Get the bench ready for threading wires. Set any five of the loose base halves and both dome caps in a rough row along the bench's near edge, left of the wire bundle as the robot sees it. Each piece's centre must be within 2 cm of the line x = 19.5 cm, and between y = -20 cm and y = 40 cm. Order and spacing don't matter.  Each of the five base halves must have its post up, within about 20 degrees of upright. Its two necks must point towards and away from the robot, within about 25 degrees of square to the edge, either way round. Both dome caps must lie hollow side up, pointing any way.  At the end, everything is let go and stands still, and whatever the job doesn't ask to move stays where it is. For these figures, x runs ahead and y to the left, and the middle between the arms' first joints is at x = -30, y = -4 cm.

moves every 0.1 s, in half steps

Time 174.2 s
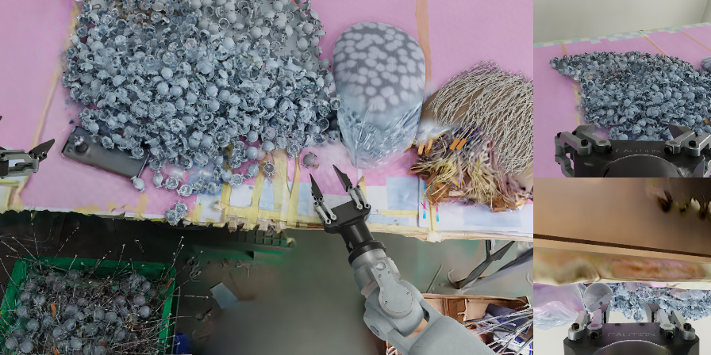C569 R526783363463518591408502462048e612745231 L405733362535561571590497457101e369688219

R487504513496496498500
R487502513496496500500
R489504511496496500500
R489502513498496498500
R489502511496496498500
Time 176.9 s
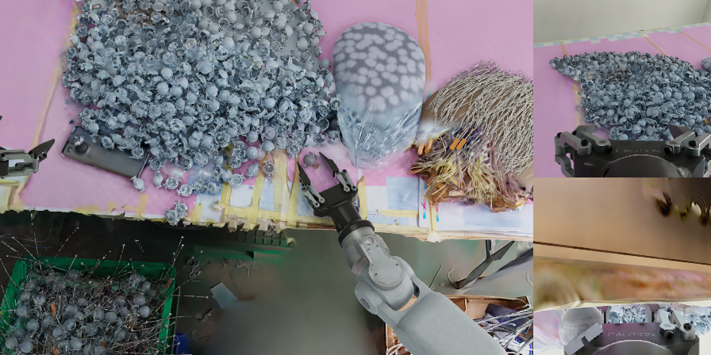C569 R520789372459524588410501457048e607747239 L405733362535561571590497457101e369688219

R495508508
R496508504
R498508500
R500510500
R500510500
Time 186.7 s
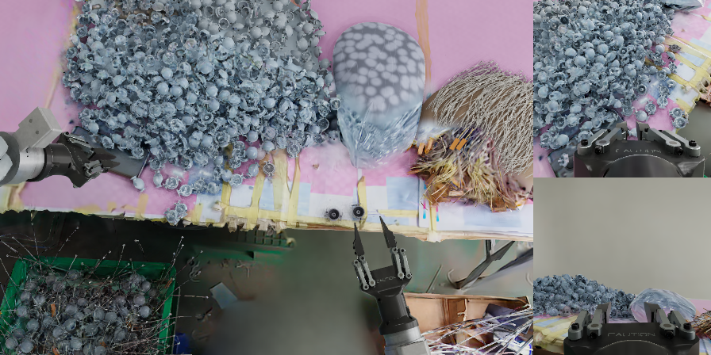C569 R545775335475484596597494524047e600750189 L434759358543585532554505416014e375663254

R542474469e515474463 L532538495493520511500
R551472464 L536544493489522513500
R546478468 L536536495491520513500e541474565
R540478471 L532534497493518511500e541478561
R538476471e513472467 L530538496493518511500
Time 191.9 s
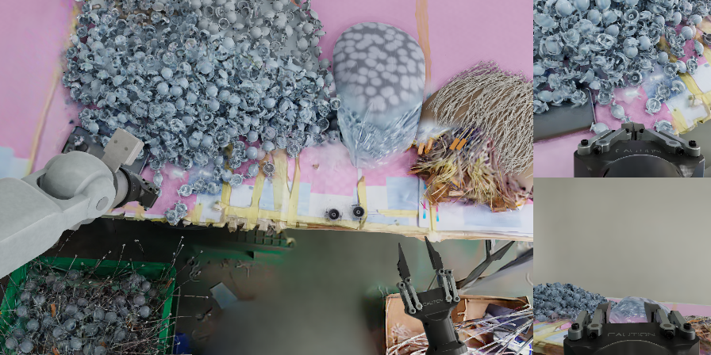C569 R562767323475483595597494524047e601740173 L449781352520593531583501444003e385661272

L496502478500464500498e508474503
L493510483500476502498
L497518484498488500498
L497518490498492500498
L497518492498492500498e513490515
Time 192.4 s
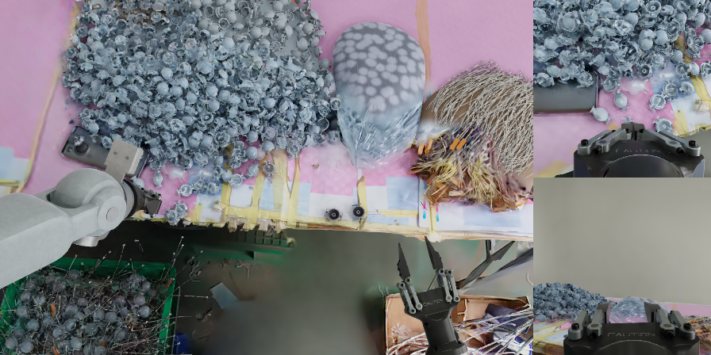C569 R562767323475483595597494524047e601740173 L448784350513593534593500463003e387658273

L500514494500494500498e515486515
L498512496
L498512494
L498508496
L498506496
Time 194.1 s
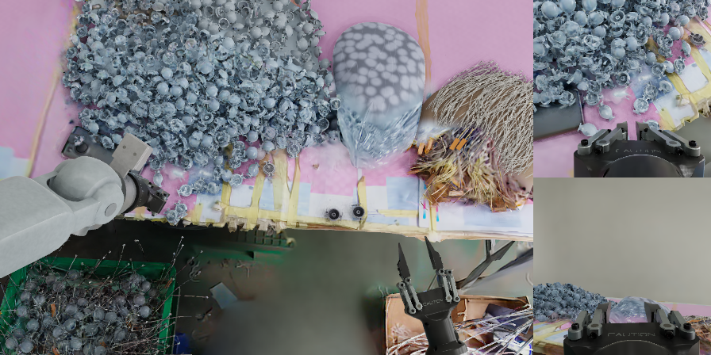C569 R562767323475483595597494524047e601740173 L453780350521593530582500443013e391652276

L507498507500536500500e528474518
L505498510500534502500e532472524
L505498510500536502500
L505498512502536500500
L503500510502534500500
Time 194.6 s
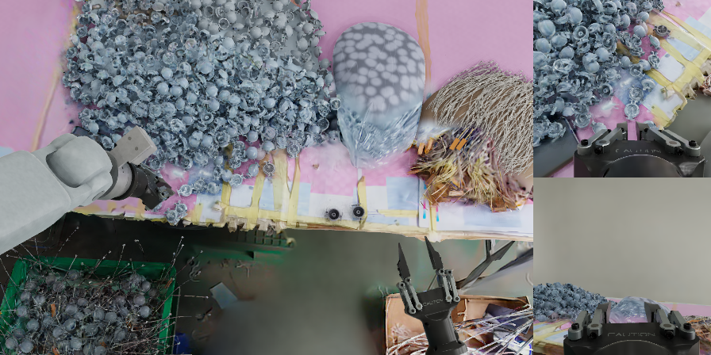C569 R562767323475483595597494524047e601740173 L456780351531593520556500417013e398648281

L505500508500534502500
L507500509500534502500
L507500509500536500500
L503502508500536500500
L497502508502518502500
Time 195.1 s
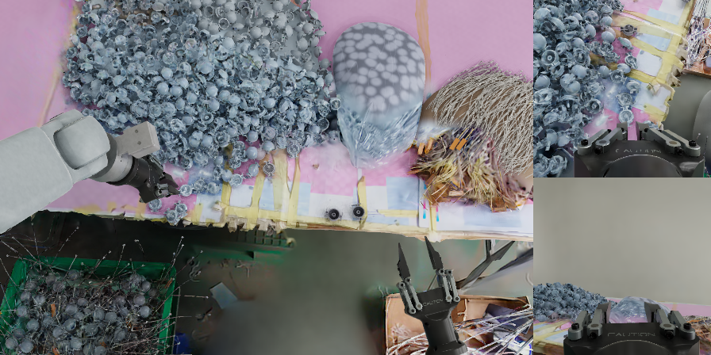C569 R562767323475483595597494524047e601740173 L458780352535593510528500404013e403648286

L494500506
hold
hold
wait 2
L513510507
L525522514
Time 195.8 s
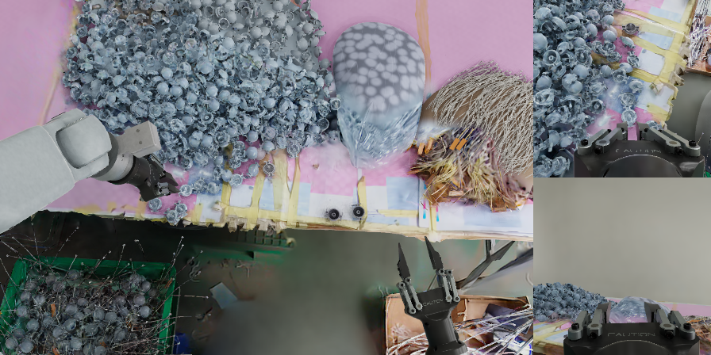C569 R562767323475483595597494524047e601740173 L458781352535593510528500404013e404648287

L525524512
L517520511
L507514507
L504508504
L502502506500500498486
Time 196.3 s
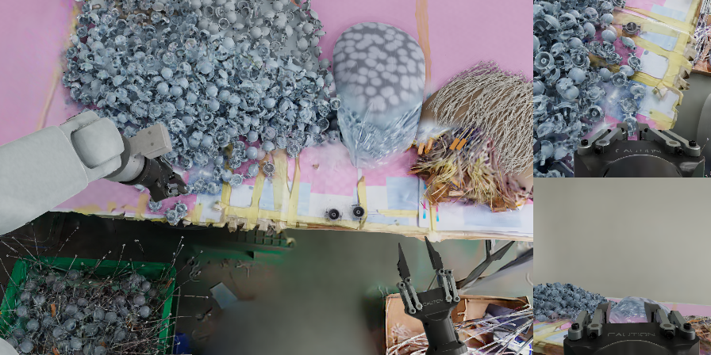C569 R562767323475483595597494524047e601740173 L462786354535593510528500404012e407651291

L504500504500500498486
L502500502500500500490
L502500502500502500490
L498498504500502500490
L493498509
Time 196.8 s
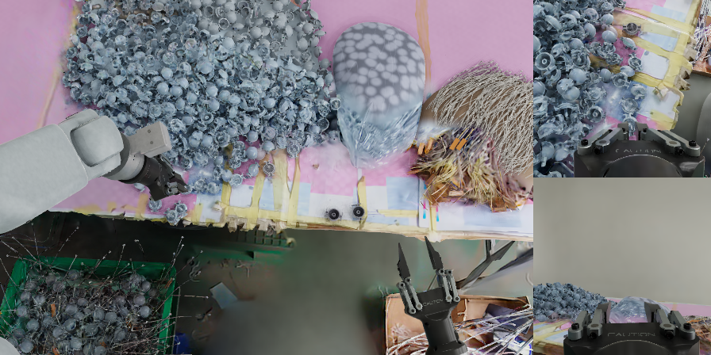C569 R562767323475483595597494524047e601740173 L462786354535593510527500404011e407651290

L493488507
L496480504
L502474500500486500490
L503476492500472500490
L507486489500482500490
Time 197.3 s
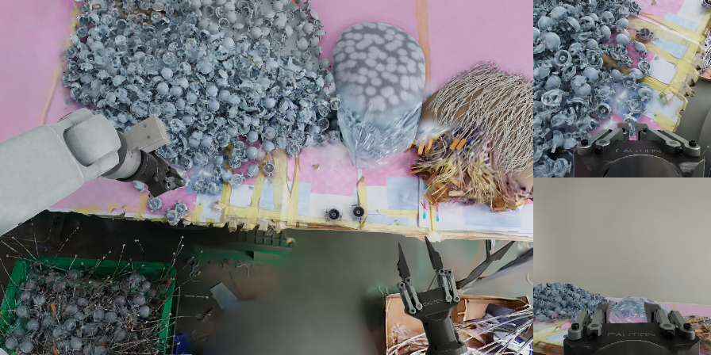C569 R562767323475483595597494524047e601740173 L461782355533593514538501408011e405649288

L509494491
L504498498
hold
hold
L508498495500484500490
L511500491500468500490
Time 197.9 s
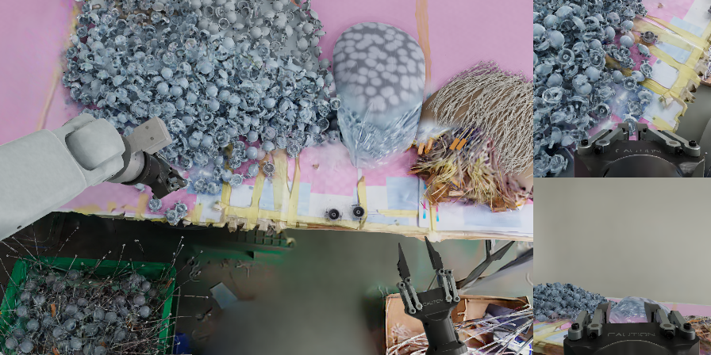C569 R562767323475483595597494524047e601740173 L461781355532593516543501410011e404648287

L517500483500462498490
L517502483500462498490
L519500482498464498490
L517500483498464498490
L515502483500464500490e506494504
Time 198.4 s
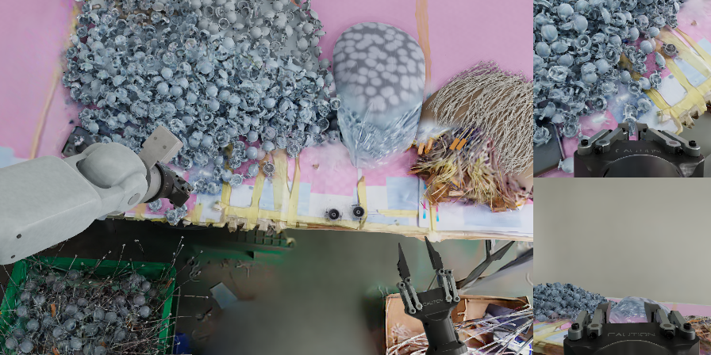C569 R562767323475483595597494524047e601740173 L465781352524593528575500434011e400650284

L517504481498464500490e513492509
L517502483498464500490
L515502487500464500490
L517504485500464500490
L519502484500464498490
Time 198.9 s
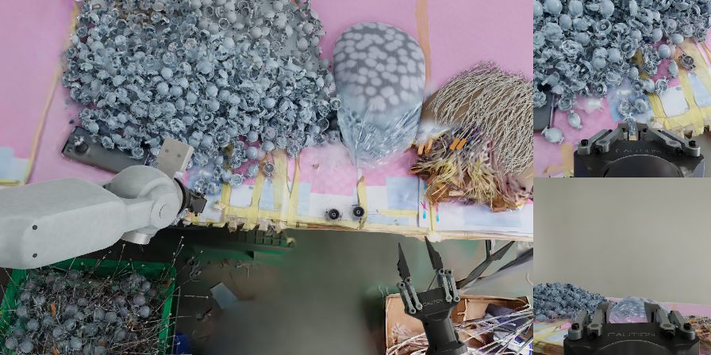C569 R562767323475483595597494524047e601740173 L468781349513593534593500464011e403650287

L515508487500476498490
L509514491500488500490
L502518496500492500490
L504516498500492500490
L502514498500494500490
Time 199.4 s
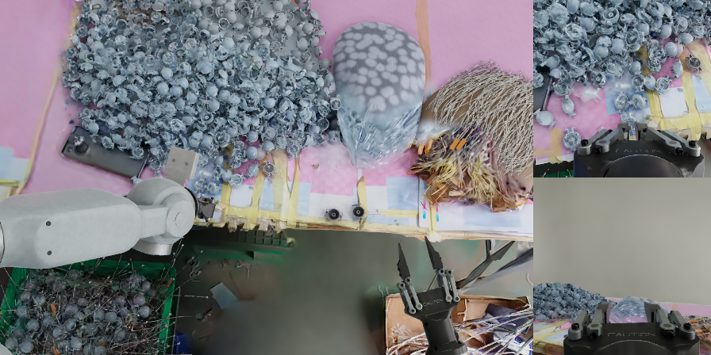C569 R562767323475483595597494524047e601740173 L469784347509593535597500474011e404652289

L504510502
L500510502
L498506504500498500514
L498502504500498500505
L498500504
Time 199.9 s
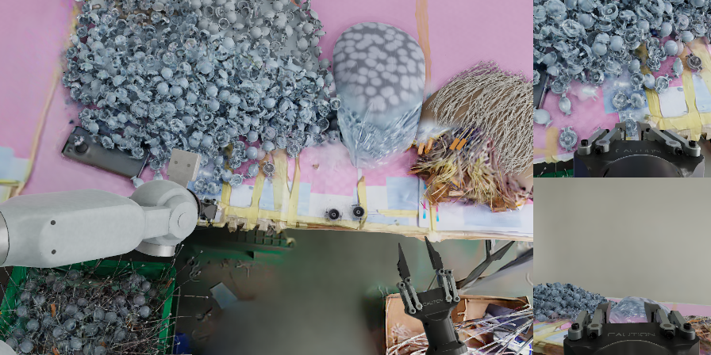C569 R562767323475483595597494524047e601740173 L470786347509593535597500475017e405653290

hold
hold
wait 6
L500488500
L500474500
L495468508500516500500
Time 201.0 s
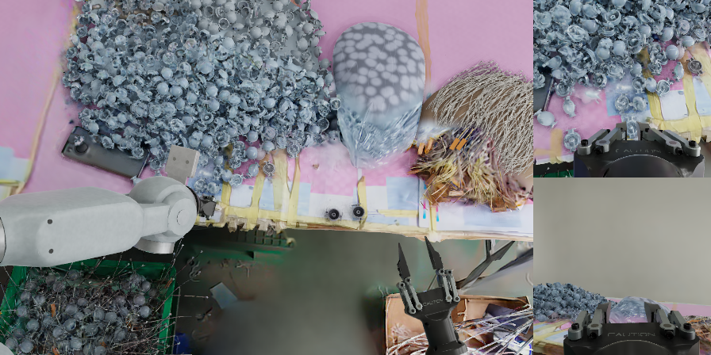C569 R562767323475483595597494524047e601740173 L470783348510593535596500473015e405652289

L491472515500532500500
L483484517500536500500
L485492515500534500500
L487496511500534502500
L489498511500536502500
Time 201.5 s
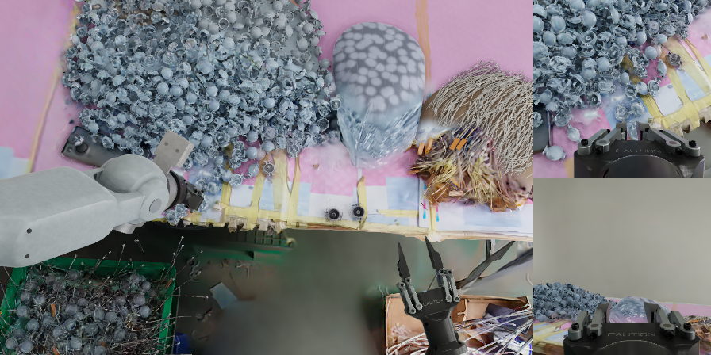C569 R562767323475483595597494524047e601740173 L469780351520593531584500446015e401649285

L489500509500536500500
L487500509500534500500
L487500509500534500500e521480506
L489498511500534502500e527478512
L487498511500536502500
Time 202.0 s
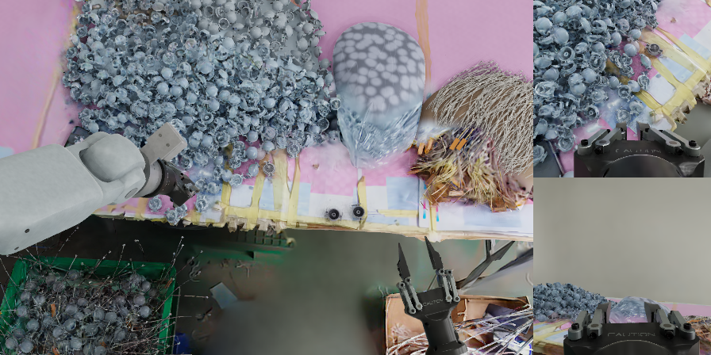C569 R562767323475483595597494524047e601740173 L467780352530593521558500419015e405646286

L489498511500534500500
L487500513500534502500
L491502511500536502500
L491502511500536502500
L489502511500534500500
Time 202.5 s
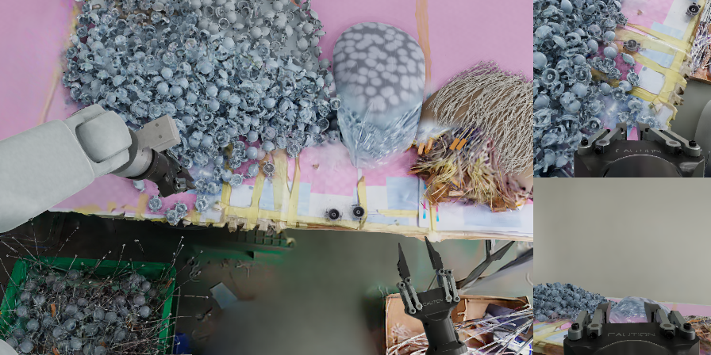C569 R562767323475483595597494524047e601740173 L466780354535593511531500405015e409646290

L491500511502534500500
L489502509502536502500
L494502504500520502500
L494502504
hold
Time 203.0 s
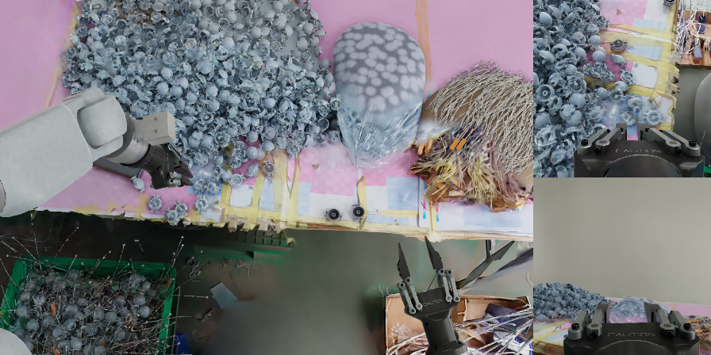C569 R562767323475483595597494524047e601740173 L465780355536593504510501401015e412648293

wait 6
L512510505
L527522508
L527524506
L519520507
L508512505
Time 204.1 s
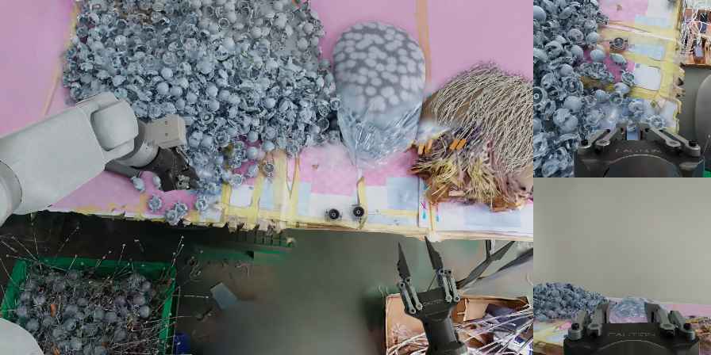C569 R562767323475483595597494524047e601740173 L468785356535593504511500401015e415651296

L508506503
L506500504502502498485
L506500502500502498485
L504498502500500500492
L504498502
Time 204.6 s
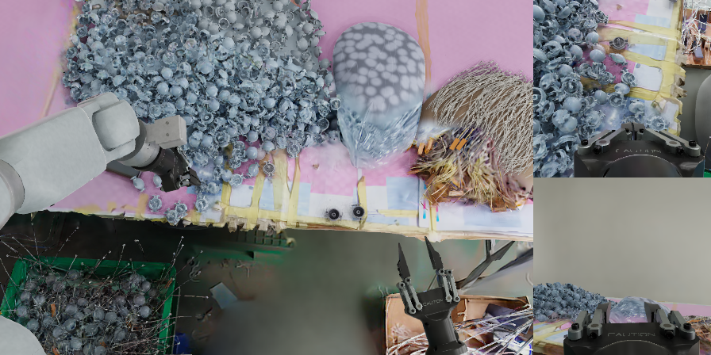C569 R562767323475483595597494524047e601740173 L468786356536593504510500401003e415651296

L504488502
L504476500
L515466493500496500498
L525462486500492500498
L521476486
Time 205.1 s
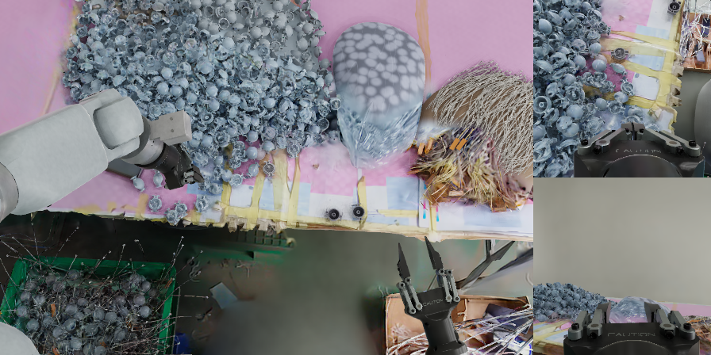C569 R562767323475483595597494524047e601740173 L471779355535593505513500401003e415647294

L511492493
L502502496
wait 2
L527500484500492498498
L550500470500484500498
L553498466498488498498
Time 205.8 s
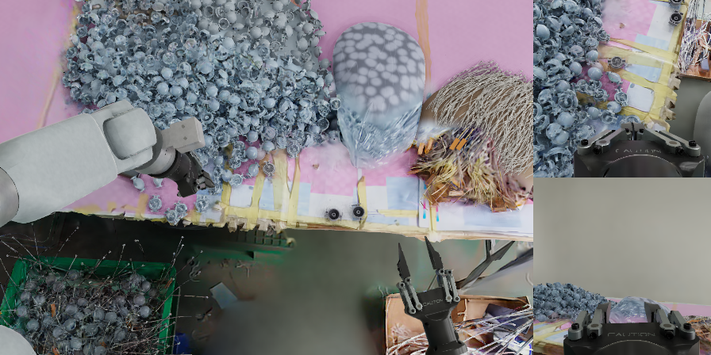C569 R562767323475483595597494524047e601740173 L475779353535593508521501402003e414646293

L546502470500492498498
L536506479500490500498
L536506475498492500498
L531504481500494500498
L517504487
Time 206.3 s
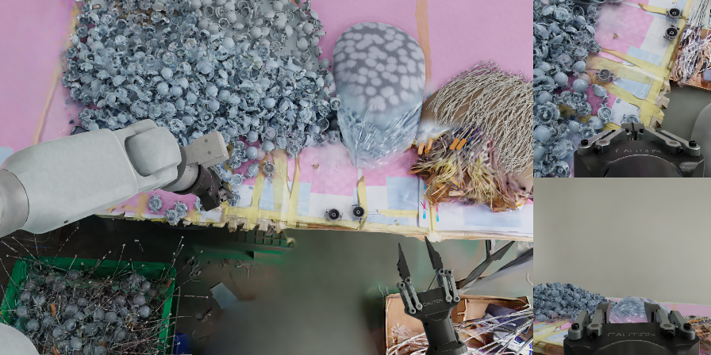C569 R562767323475483595597494524047e601740173 L484780347534593511529500404003e415645294

L509508493
L504514500
L504516500
L502512504
L502510504
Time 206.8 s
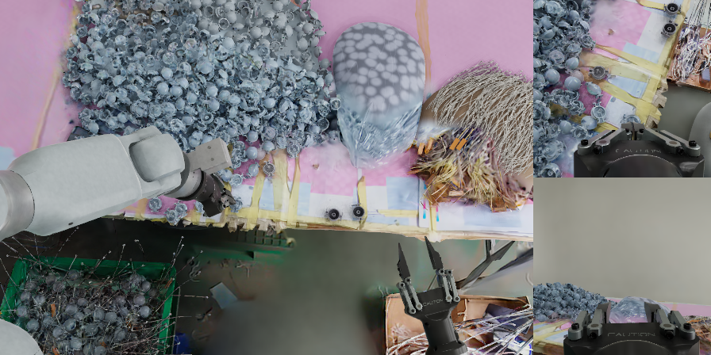C569 R562767323475483595597494524047e601740173 L485784346534593510529500404003e416647295

L502510506
L502508504
L502504504
L502500504
L502498506
L502498506
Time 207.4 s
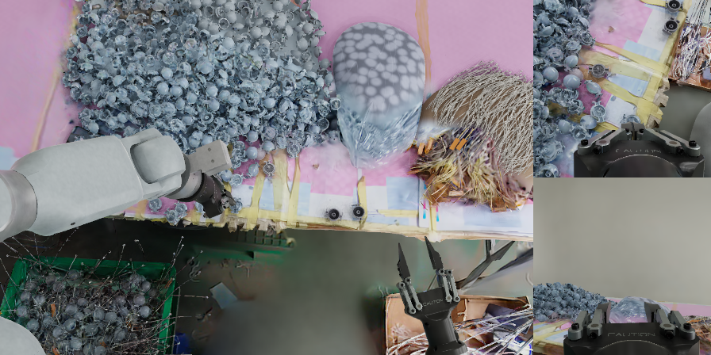C569 R562767323475483595597494524047e601740173 L485786346534593510529500404003e416648296

L502498504
hold
hold
L502500500500500500514
L502500500500500500512
L500486500500500500509
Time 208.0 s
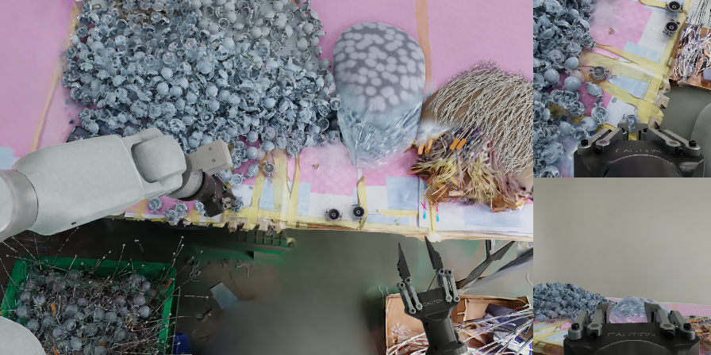C569 R562767323475483595597494524047e601740173 L485785347535593511529500404013e417648296

L500474500
L495470516500510500500
L490478529500518500500
L485484539502516500500
L485494533500518500500
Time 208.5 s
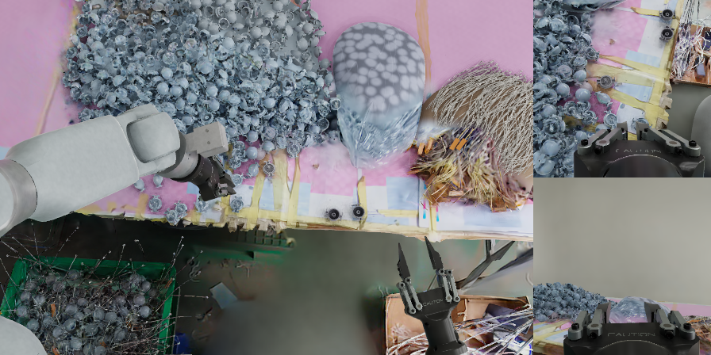C569 R562767323475483595597494524047e601740173 L485779351536593506517500401014e418646296

L486500527500520502500
L488502525502518502500
L491500519500512502500
L491504515500510502500
L493502517500514500500
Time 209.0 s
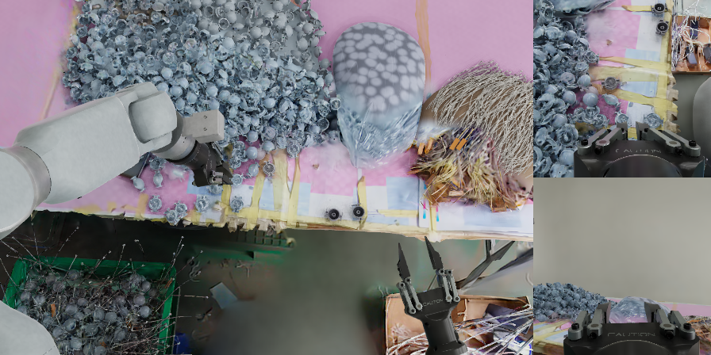C569 R562767323475483595597494524047e601740173 L483779355537593501502500400014e422648298

L491502515500516500500
L489502519500514502500
L491502515500510502500
L493502509
L494502502
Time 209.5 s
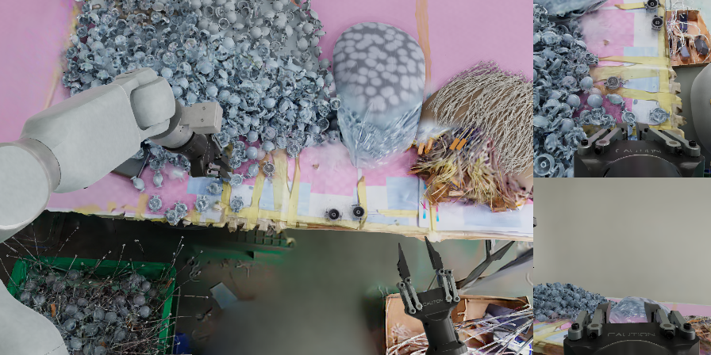C569 R562767323475483595597494524047e601740173 L482780358536593498493500400014e424650300

L496502498
L496502498
L496502498
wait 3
L514512501
L526520502
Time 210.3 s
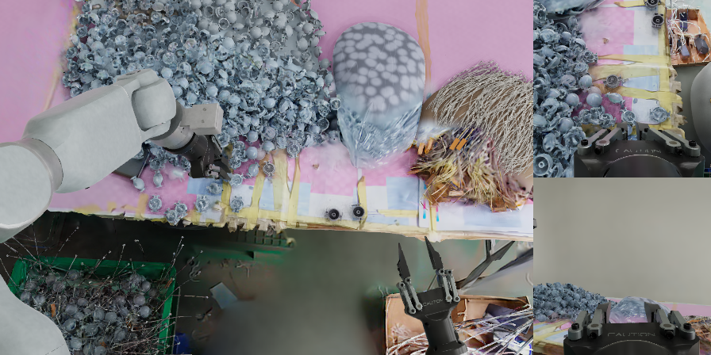C569 R562767323475483595597494524047e601740173 L482781358536593498493500400014e425651300

L526516502
L516512505
L510516505
L508512501
L506504502
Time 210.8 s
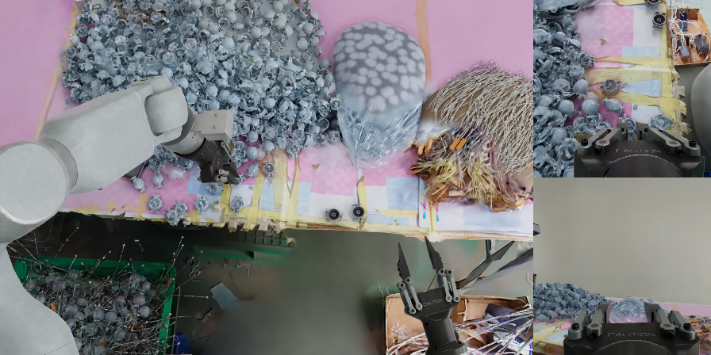C569 R562767323475483595597494524047e601740173 L486785358536593497492500400014e428654303

L504502504
L504502504500500498486
L504500504500500498486
L504498504502500500493
L504498502
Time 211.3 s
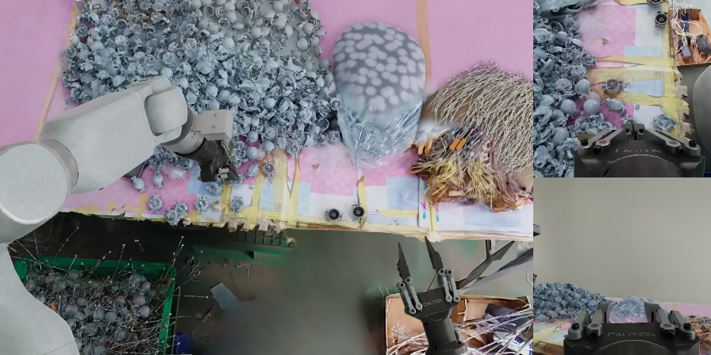C569 R562767323475483595597494524047e601740173 L486786358536593498493500400003e428654303

L508496497
L511496493
L510496495
L506488498
L502480500
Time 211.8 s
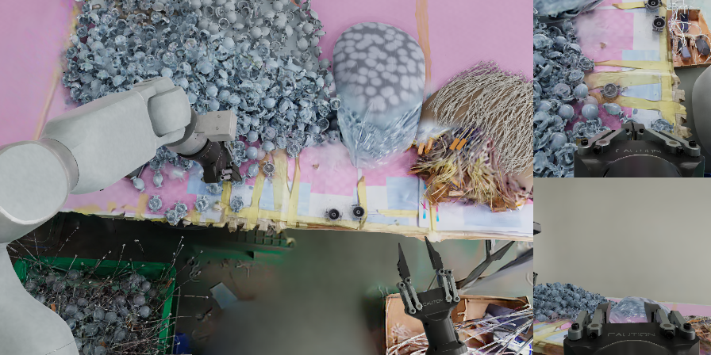C569 R562767323475483595597494524047e601740173 L488784358536593498492500400003e428653302

L502484500
L502496498
hold
hold
L504496496500482500498
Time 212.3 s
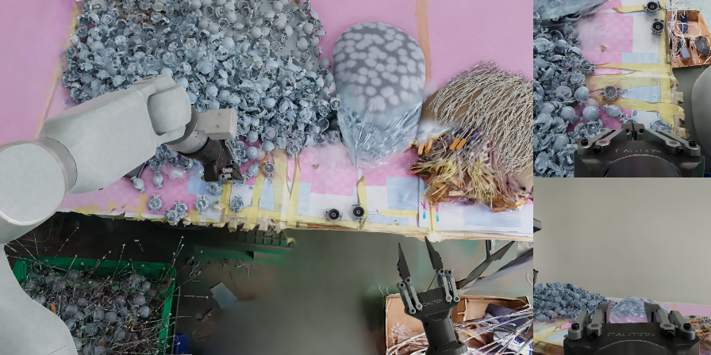C569 R562767323475483595597494524047e601740173 L488783357536593498492500400003e428652302

L505492492500466500498
L510494479498462498498
L512498475498462498498
L512502473498464500498
L514500475500464500498
